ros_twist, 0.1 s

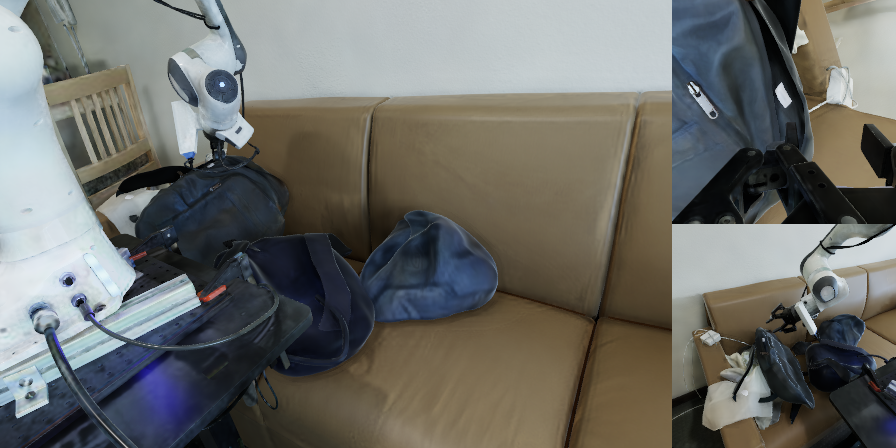R 527 375 373, 31 78 -55, 43 40 81, 52. Camera -121 -647 673, 64 61 -47, 61 -78 -17

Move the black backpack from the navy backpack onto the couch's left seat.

twist: {linear: {x: -0.069, y: -0.077, z: 0.217}, angular: {x: 0.03, y: -0.03, z: 0.01}}
gripper: {position: 0.089}
